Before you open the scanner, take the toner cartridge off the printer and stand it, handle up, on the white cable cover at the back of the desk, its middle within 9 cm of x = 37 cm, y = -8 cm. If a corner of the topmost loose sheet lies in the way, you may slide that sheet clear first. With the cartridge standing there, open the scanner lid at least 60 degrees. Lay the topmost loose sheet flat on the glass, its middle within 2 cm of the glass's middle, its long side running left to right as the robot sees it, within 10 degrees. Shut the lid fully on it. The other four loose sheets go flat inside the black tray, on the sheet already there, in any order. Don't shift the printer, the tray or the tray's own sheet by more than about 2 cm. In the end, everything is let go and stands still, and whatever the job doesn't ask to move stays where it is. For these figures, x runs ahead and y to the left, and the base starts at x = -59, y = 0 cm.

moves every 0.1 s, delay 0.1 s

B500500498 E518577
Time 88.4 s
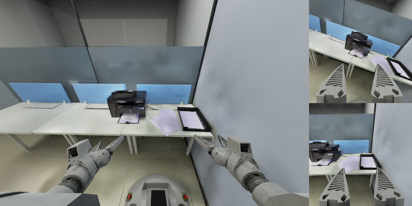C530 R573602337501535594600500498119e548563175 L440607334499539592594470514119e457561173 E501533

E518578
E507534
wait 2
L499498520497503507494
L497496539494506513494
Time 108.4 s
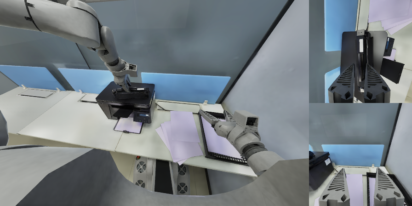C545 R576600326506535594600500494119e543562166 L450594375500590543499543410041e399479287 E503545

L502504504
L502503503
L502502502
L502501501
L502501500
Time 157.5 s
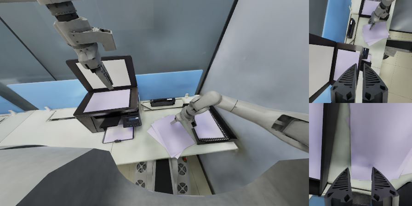C545 R543667360482593533412500453088e611576277 L446562344504599516531514406024e401462264 E503545

R502507500
R501506500
R501505500
R502504501
R502505500
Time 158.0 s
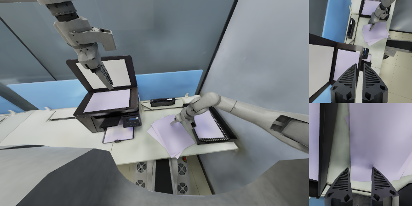C545 R542669360482593533412500453088e610576276 L446562344504599516531514406024e401462264 E503545

R502505500
R502505500
R502505501
R502504501
R502503500
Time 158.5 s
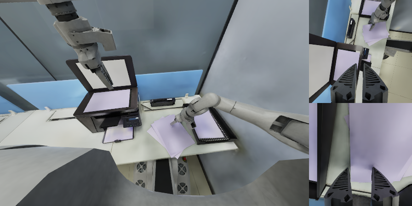C545 R543670360482593533412500453088e610577276 L446562344504599516531514406024e401462264 E503545

R500500500
hold
R500499499
hold
hold
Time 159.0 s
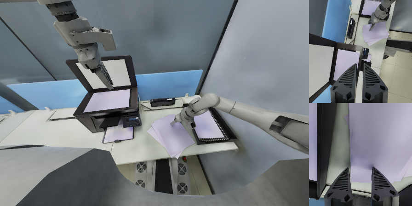C545 R542670360483593534412501453088e610577276 L446562344504599516531514406024e401462264 E503545

hold
hold
R500500499500500501460
R500500499500500501460
R502501500500500500460
R501501500500500500460
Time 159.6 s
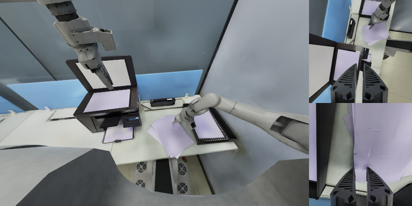C545 R542670359481592533412499453038e610577276 L446562344504599516531514406024e401462264 E503545

R503501501500500499463
R505502503500500499482
R502501502500500499493
R501500502500500499493
R500500501500500500493
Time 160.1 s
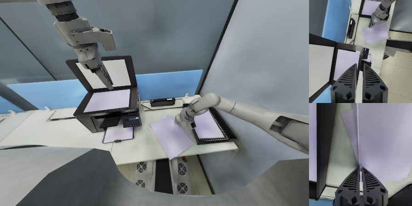C545 R543670360482593533412500453008e610577276 L446562344504599516531514406024e401462264 E503545

hold
hold
hold
hold
R500488502500503500493
